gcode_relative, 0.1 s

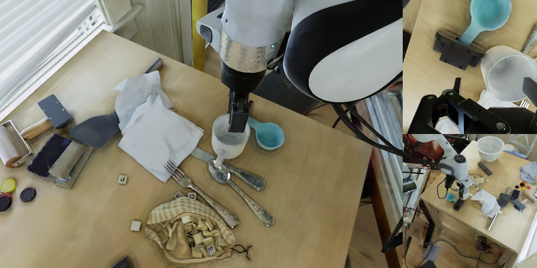R 467 -68 112, 0 2 -100, -1 100 2, 89. Camera 518 204 535, 3 -45 -89, -100 -7 0

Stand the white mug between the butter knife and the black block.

G91 G1 X-2.3 Y-0.2 Z16.2 A0.0 B0.0 C0.0 S88.3
